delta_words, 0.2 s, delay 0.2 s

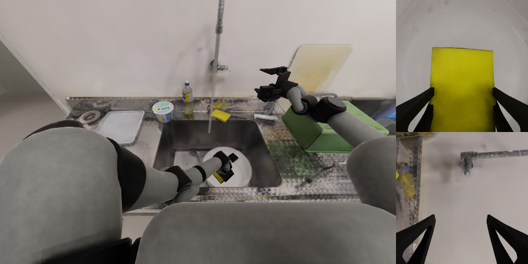R 257 246 537, -54 9 84, 0 -99 10, 77. L 152 745 382, 23 95 19, 62 1 -78, 71. Base. Camera 533, 0 72 70, 100 0 0

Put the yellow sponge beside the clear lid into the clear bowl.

R right 0 close 1 L right 2 down 10 close 5 B500500500
